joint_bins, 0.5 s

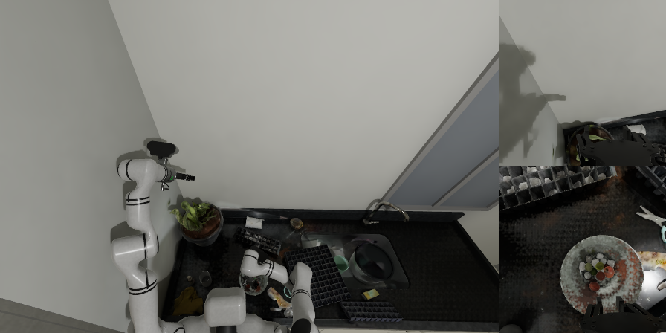R joints 56 112 -120 -97 -129 -110 292, 246 -64 91, 0 0 -100, -58 -82 1, 28. L joints -125 -57 86 1 143 99 -170, 523 225 592, 61 -7 -79, -16 -99 -3, 62. Camera -53 -57 1255, 70 1 -72, 2 -100 1

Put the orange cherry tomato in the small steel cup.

133 130 125 140 128 136 153 115 128 128 128 128 128 128 128 255
